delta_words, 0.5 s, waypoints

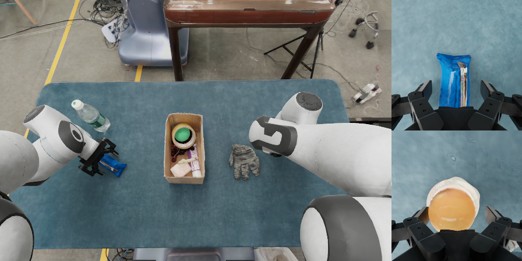R 300 827 299, 0 100 0, 2 0 -100, 85. L -344 824 212, 31 93 -19, -50 -1 -87, 74. Camera 857, -1 92 39, 100 1 0

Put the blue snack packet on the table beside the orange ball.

R right 2 down 8 away 8 tipaway 0 open 1 L down 9 away 5 tipaway 1 cw 1 open 1
